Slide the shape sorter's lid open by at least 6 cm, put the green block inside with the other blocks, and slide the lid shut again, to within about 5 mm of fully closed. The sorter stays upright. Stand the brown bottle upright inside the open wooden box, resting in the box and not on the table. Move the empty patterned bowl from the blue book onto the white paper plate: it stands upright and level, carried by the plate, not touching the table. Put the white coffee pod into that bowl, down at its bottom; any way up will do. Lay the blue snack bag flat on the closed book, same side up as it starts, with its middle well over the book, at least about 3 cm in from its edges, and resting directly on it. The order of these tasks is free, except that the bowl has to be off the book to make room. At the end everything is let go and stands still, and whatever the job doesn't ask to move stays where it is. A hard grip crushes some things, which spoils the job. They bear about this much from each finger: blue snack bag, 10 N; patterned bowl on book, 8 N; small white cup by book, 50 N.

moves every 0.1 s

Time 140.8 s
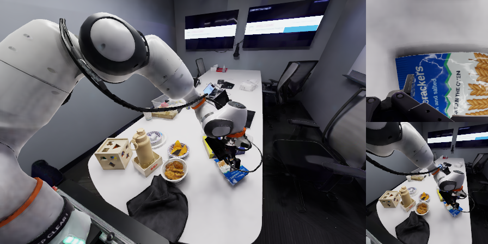C531 R552640359501600501473499596087e460504334

R493494496
R496495498
R499497498
hold
hold
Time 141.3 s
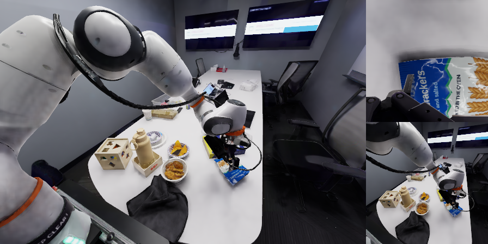C531 R551638358499600500474500596087e459503334

R501502500
R501502501
R502502501
R502502501
R502502501
R502502501
R502502501
R502503499501501500500e502503500
R503506494502502502500e505505498
R504511488505504505500e510509496
R506516481509507508500e516515493
R510520476513508510500e522521489
R515523476518508511500e527526486
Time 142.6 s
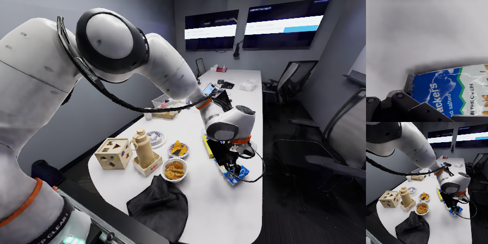C531 R550640353493600505481494598087e461504333

R519523480522508510500e531531483
R524522485526508508500e532534480
R528518491529507505500e532536478
R533514496531506502500e531537477
R538508499532505498500e529537476
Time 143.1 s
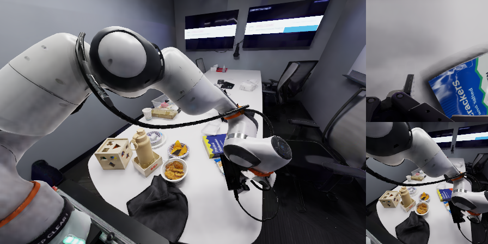C531 R555646345483590539498460591087e471513324

R542504500531505494500e526536476
R543500500528504491500e523534477
R541498500525503490500e519530479
R536497501520502490500e515526483
R528499502514501491500e511521488
